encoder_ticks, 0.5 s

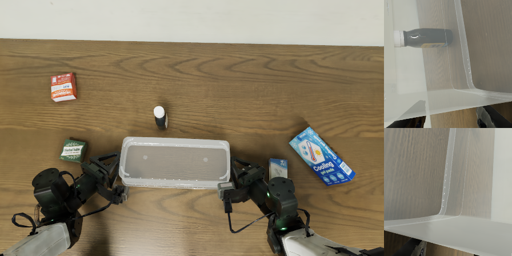R joints 17 91 11 53 -17 -87, 308 -113 53, 73 51 -45, 49 6 87, 39. L joints 16 85 13 40 46 110, 310 218 70, 76 -53 -39, -37 14 -92, 39. Camera 160 4 765, 34 1 -94, 3 -100 0
2238,3087,2170,2654,1858,1061,39,2225,3020,2194,2502,2574,3300,39

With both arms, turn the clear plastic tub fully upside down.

2244,3108,2158,2708,1843,1052,40,2233,3046,2161,2563,2609,3287,40
